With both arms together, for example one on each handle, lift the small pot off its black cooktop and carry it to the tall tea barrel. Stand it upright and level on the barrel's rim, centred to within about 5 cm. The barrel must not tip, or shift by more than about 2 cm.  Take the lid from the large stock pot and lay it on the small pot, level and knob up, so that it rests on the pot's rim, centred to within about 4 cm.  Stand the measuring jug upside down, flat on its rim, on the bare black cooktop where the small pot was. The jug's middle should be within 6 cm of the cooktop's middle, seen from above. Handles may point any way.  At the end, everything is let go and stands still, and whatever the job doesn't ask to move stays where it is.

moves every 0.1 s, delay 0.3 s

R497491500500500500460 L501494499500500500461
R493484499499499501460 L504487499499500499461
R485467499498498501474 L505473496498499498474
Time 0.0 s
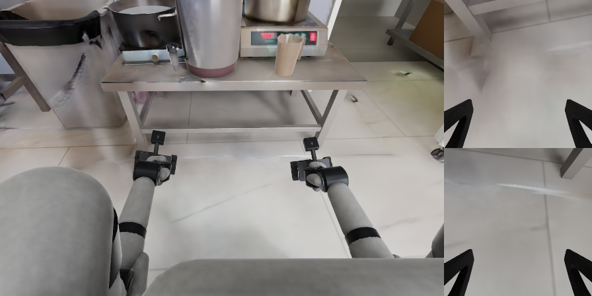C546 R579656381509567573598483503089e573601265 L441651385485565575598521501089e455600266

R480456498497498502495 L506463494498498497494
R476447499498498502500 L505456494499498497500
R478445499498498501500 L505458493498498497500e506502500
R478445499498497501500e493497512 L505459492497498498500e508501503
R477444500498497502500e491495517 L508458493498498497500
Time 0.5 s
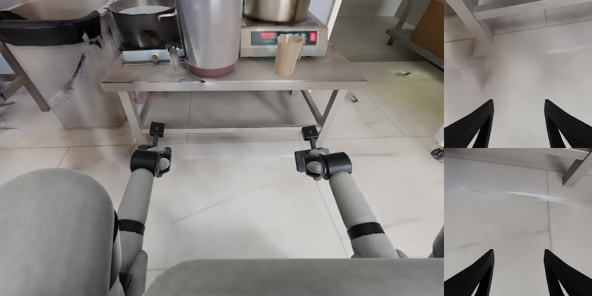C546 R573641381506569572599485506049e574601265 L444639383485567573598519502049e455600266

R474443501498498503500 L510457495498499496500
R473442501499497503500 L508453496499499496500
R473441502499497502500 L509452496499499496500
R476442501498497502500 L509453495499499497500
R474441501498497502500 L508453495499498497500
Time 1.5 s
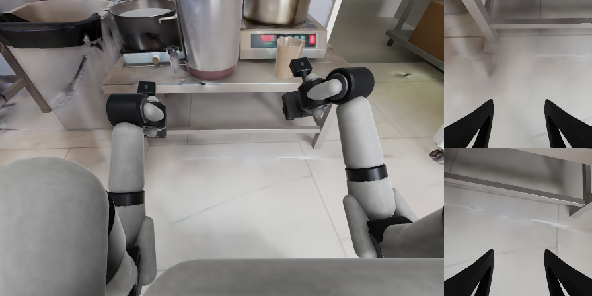C546 R551590381495570571598490517049e571590283 L449603375487574566599510509049e458597274

R493484497496500500500 L504485500
R488472499499498501500 L504475498500500499500
R490476497496500500500 L504482496e512474496
R485464499500497502500 L505470495498499499500e515471501
R488472499498498501500 L509476497
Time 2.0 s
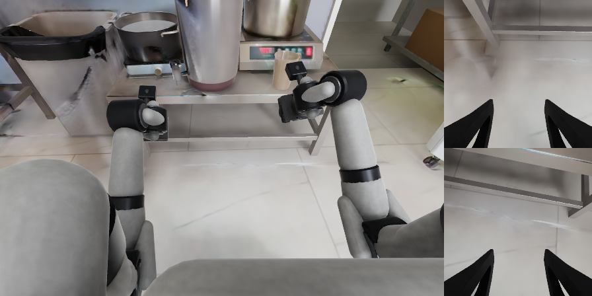C546 R549595380495573568598491518049e569591283 L449610374487576564599509510049e459598272

R493483497495501500500 L507483500
R488472499498499501500 L505475498500500498500
R489475497496500501500 L505481496
R485463499500497502500 L506469496498500498500
R488472498498498501500 L505476497
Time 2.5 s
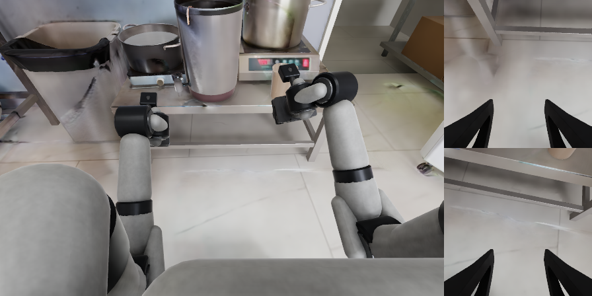C546 R545595380493573568598492519049e567591283 L449613373486576563599509512049e462600271

R493483497495501499500 L504486499e510473494
R488471499498498501500 L505476498499499498500e512471498
R489475497496500500500 L508479497
R485463499500497502500 L508467497499500497500
R488472498498498501500 L504474499
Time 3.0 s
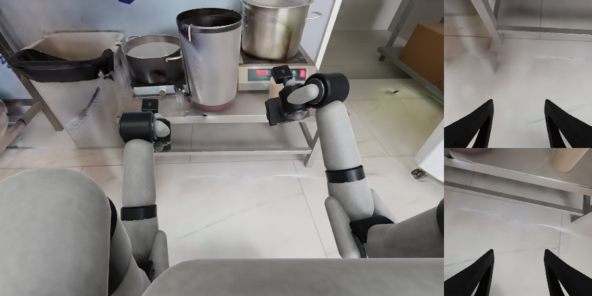C546 R540597380491574566598493521049e564591284 L449617371486578561599508513049e465601269

R493483497495500500500 L504486499
R488472499498499501500 L505477497499499499500
R489473497496500500500 L505481496
R484463499500497501500 L507468497499499498500
R490472498498499500500 L505475498
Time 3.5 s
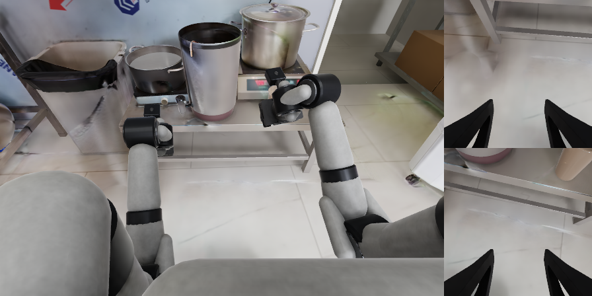C546 R536598380489575565597495523049e562591284 L451621369487579559599505514049e467602268

R494482497495501500500 L503485499
R489472499498499501500 L504477496499500499500
R489475497496499500500 L504480496
R484463499500497502500 L506469496498499498500
R489472498498499501500 L505475498e510469499
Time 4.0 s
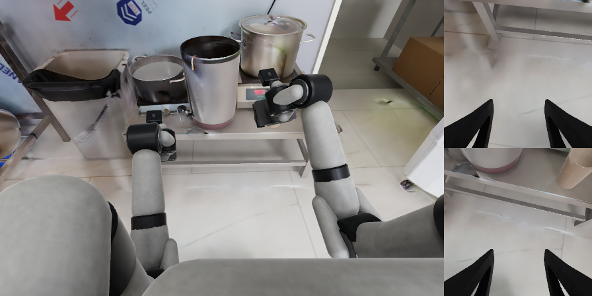C546 R531599380487576564597496524049e559591285 L453625368488581558599503516049e470603266

R493481497496500499500 L503485499
R488471499498498500500 L507477497499500498500
R490475497496499500500 L508481497
R485463499500498502500 L509470497499500497500
R489472497496500500500 L506476499
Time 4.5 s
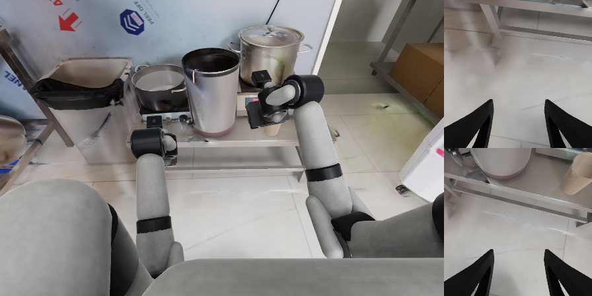C546 R527601380485577562596497526049e556591285 L452629366486582556598504518049e473604265

R485464499500498501500 L506471496498500498500
R490473497496499500500 L505478497
R490474497495499500500 L505479499
R491476497495500499500 L504480499500500498500
R493481497497500500500 L504486498
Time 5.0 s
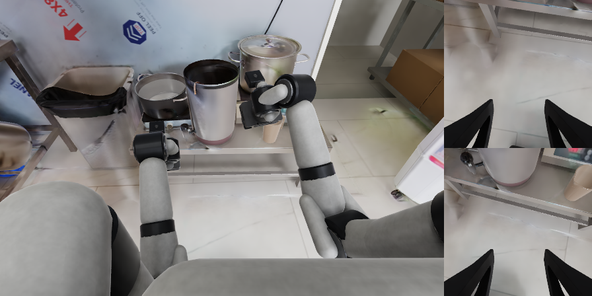C546 R521600380483577561596499529049e554591286 L455632364489584554598501519049e475605264

R495489498 L504491501
R499499498 L503497501e505497501
R500503498e500503500 L503499501e504502502
R500503498 L504500501
R500502498 L505500501
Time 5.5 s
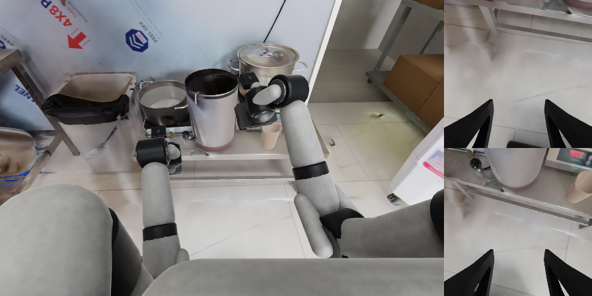C546 R519602380482578559596500529049e552590286 L455636363489584553598500519049e476605263

hold
hold
hold
hold
hold
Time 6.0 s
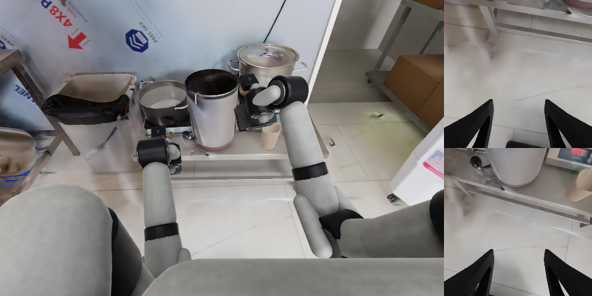C546 R518603379482579558596500529049e551591286 L456637363490584553598499519049e476605263

hold
B505502501
B509504501
B513506500
B517508501
B518509501
B518509501
B518509501
B518508501
B517508500
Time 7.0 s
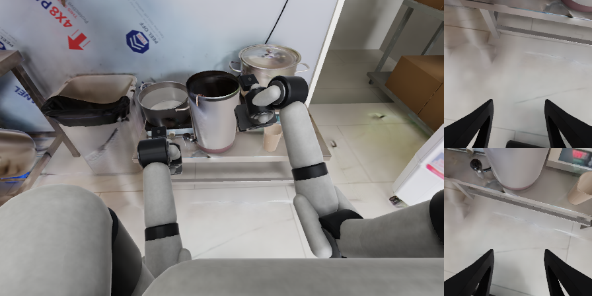C546 R518603379482579558596500529049e552591286 L456637363490584553598499519049e477605263

B517508500
B517509501
B518509501
B518509500
B518509501
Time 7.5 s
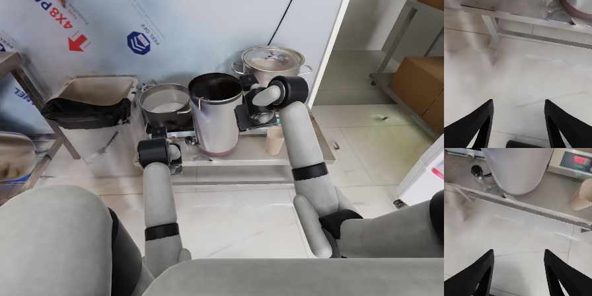C546 R518603379482579558596500529049e551591286 L456637363490584553598499519049e477605263

B518508501
B518508501
B518508501
B518509500
B518509500
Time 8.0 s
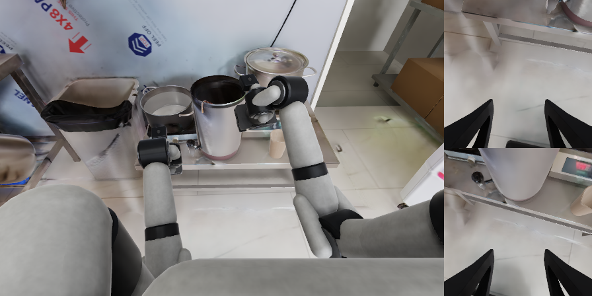C546 R518603379482579558596500529049e551591286 L456637363490584553598499519049e477605263

B517509501
B517508501
B517508501
B518508501
B518509500
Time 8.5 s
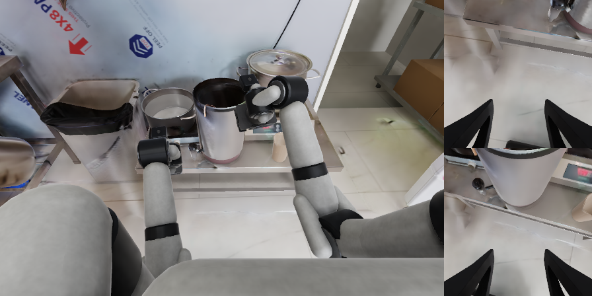C546 R518603379482579558596500529049e552591286 L456637363490584553598499519049e477605263

B518509500
B518509501
B518509501
B518508501
B518508500
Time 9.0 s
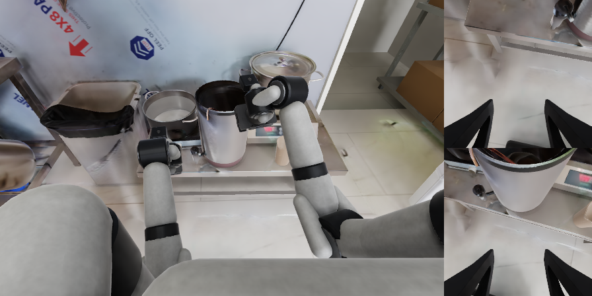C546 R518603379482579558596500529049e552591286 L456637363490584553598499519049e477605263

B517508500
B517508501
B517509501
B518509501
B518509501
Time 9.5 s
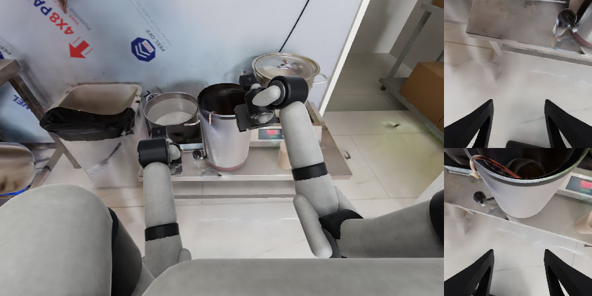C546 R518603379482579558596500529049e551591286 L456637363490584553598499519049e477605263

B518509501
B518508500
B518508500
B518508501
B517509501
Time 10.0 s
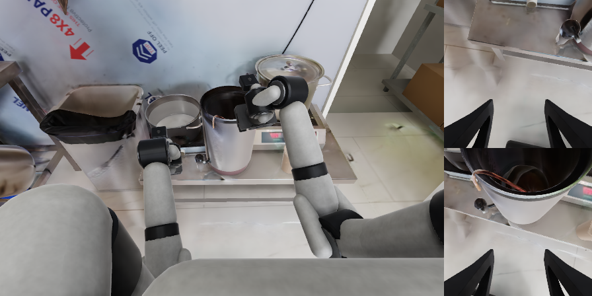C546 R518603379482579558596500529049e551591286 L456637363490584553598499519049e477605263

B517509501
B517509500
B518508500
B518508501
B518508501
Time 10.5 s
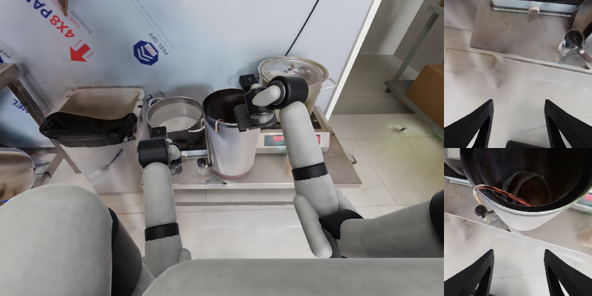C546 R518603379482579558596500529049e552591286 L456637363490584553598499519049e477605263

B518509501
B518509501
B518509500
B518509500
B518508501
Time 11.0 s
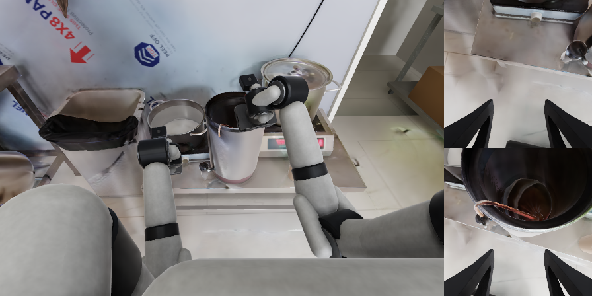C546 R518603379482579558596500529049e552591286 L456637363490584553598499519049e477605263

B517508501
B517508501
B517509501
B518509500
B518509500
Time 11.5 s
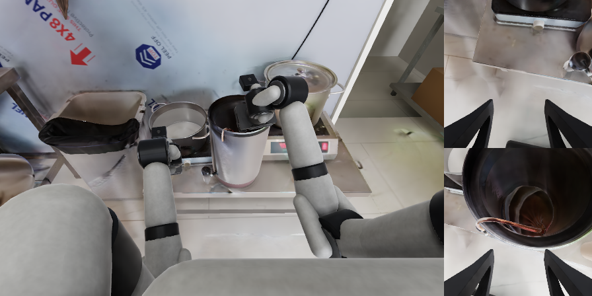C546 R518603379482579558596500529049e551591286 L456637363490584553598499519049e477605263

B518509501
B518508501
B518508501
B518508501
B518508500
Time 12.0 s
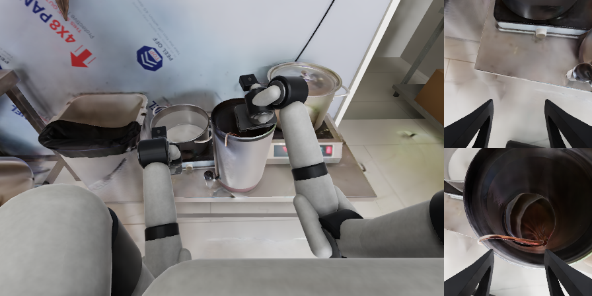C546 R518603379482579558596500529049e552591286 L456637363490584553598499519049e477605263

B518509500
B517509501
B517509501
B517509501
B518508501
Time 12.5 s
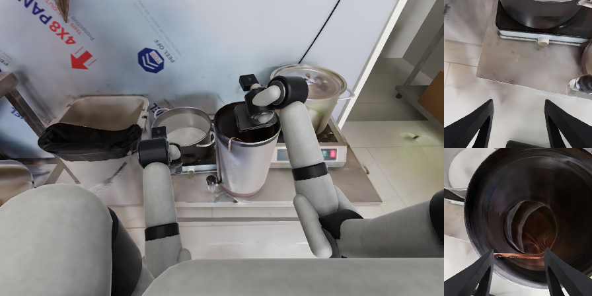C546 R518603379482579558596500529049e552591286 L456637363490584553598499519049e477605263

B518508500
B518508500
B518508501
B518509501
B518509501
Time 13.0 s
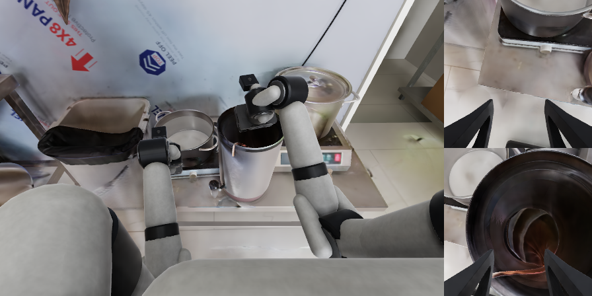C546 R518603379482579558596500529049e551591286 L456637363490584553598499519049e477605263

B518509501
B518509500
B517508500
B517508501
B517508501
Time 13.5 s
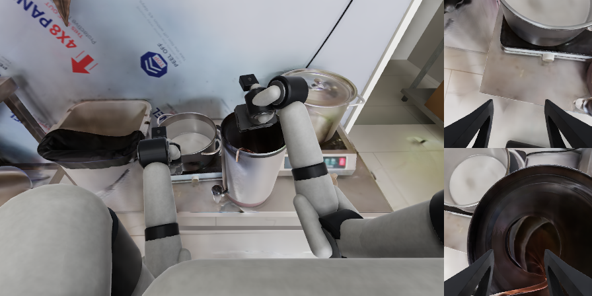C546 R518603379482579558596500529049e552591286 L456637363490584553598499519049e477605263

B517508501
B518509500
B518509500
B518509501
B518509501
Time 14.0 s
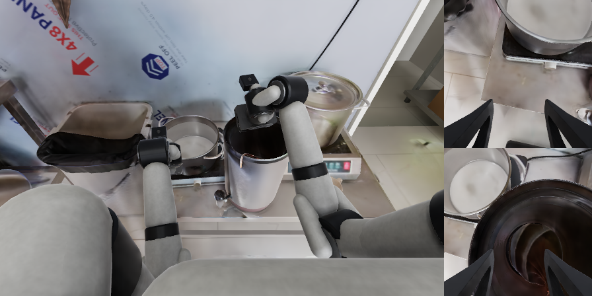C546 R518603379482579558596500529049e551591286 L456637363490584553598499519049e477605263

B518508501
B518508501
B518508500
B518509500
B517509501
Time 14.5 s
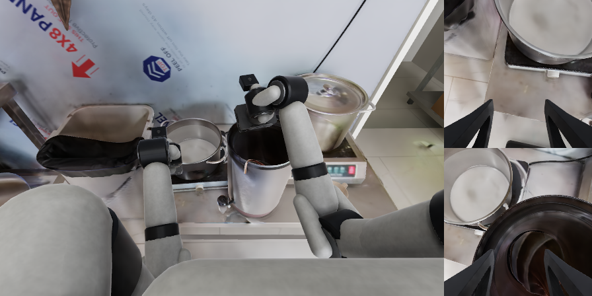C546 R518603379482579558596500529049e551591286 L456637363490584553598499519049e477605263

B517509501
B517509500
B518508500
B518508501
B518508501
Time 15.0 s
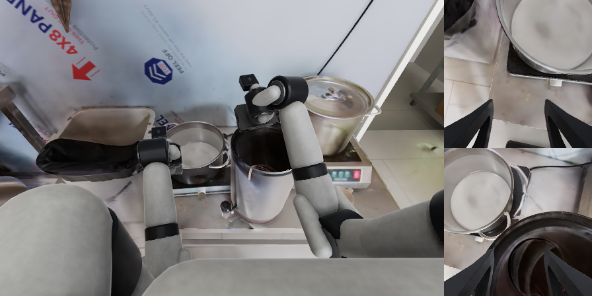C546 R518603379482579558596500529049e552591286 L456637363490584553598499519049e477605263

B518508501
B518509501
B518509501
B518509501
B518509500
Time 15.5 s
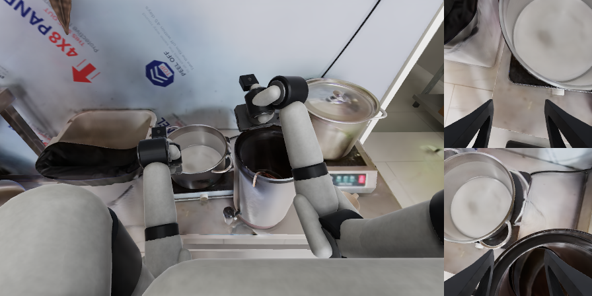C546 R518603379482579558596500529049e551591286 L456637363490584553598499519049e477605263

B517508500
B517508500
B517508501
B518509501
B518509501
